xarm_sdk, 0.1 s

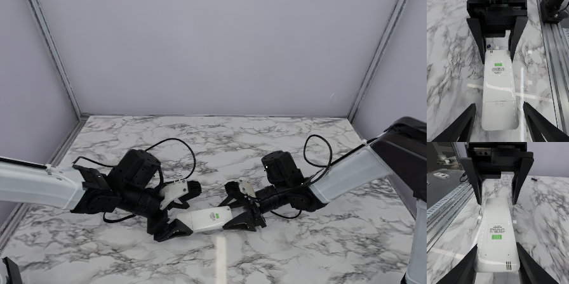R 211 -30 67, -17 90 -40, 98 18 -1, 55. L 193 68 85, 12 -72 -68, -98 -18 2, 71. Camera -166 2 638, 76 0 -65, 1 -100 1
right.set_servo_cartesian([210.6, -29.9, 67.0, -178.2, -66.2, 99.0])
right.set_gripper_position(490)
left.set_servo_cartesian([192.6, 68.1, 85.0, 178.2, -46.9, -78.1])
left.set_gripper_position(642)

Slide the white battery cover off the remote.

right.set_servo_cartesian([210.5, -29.9, 66.9, -177.9, -66.1, 98.7])
right.set_gripper_position(122)
left.set_servo_cartesian([192.0, 70.6, 78.7, 177.8, -46.8, -77.2])
left.set_gripper_position(644)
